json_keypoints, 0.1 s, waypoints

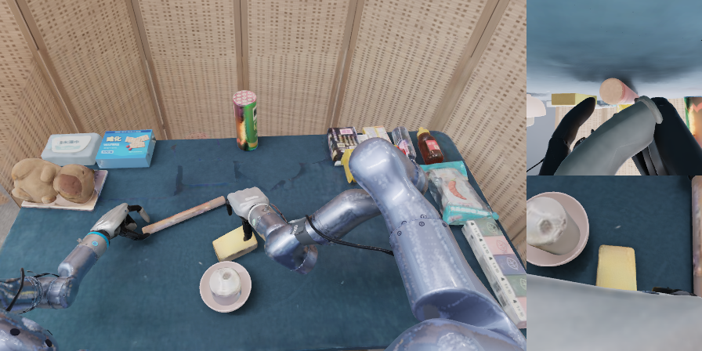R 413 39 99, -23 38 -90, 86 51 0, 79, tips -32 85 126, -50 151 133, -43 84 83, -61 79 76, -73 80 61. L 456 295 25, 20 -83 -52, 97 23 0, 39, tips 16 94 119, 34 132 142, 29 76 82, 46 81 73, 59 83 56. Camera -68 -23 851, 65 0 -76, -1 -100 0
{"right": {"points": [440.5, -6.6, 206.2, 370.9, 14.0, 98.7, 455.6, 64.5, 98.8], "thumb": [-31.8, 85.1, 125.7], "index": [-49.7, 151.4, 132.5], "middle": [-43.1, 84.2, 82.6], "ring": [-60.6, 79.1, 76.3], "little": [-72.6, 80.3, 60.9]}, "left": {"points": [432.1, 395.0, 87.5, 484.7, 302.2, 24.9, 427.0, 288.6, 24.7], "thumb": [15.5, 94.5, 119.2], "index": [34.1, 131.5, 141.6], "middle": [28.6, 75.8, 81.8], "ring": [46.1, 81.5, 73.0], "little": [59.2, 82.7, 56.1]}}

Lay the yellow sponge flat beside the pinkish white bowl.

{"right": {"points": [433.3, -44.5, 265.5, 356.5, -27.5, 158.3, 454.5, 31.7, 158.7], "thumb": [-33.0, 82.1, 127.8], "index": [-49.8, 155.3, 131.7]}, "left": {"points": [418.4, 421.1, 144.0, 491.4, 333.2, 81.6, 393.0, 309.7, 81.5], "thumb": [18.2, 87.8, 127.1], "index": [33.1, 143.8, 142.3]}}
